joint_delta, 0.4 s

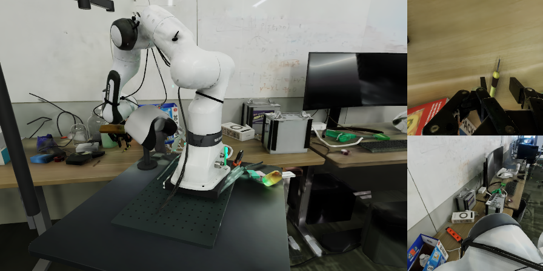R joints 72 54 -10 -101 -17 163 67, 321 587 39, 25 6 -97, -25 97 -1, 42. Camera -705 -222 525, 90 29 -33, 31 -95 0

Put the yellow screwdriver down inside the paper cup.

R501521498521505494526499
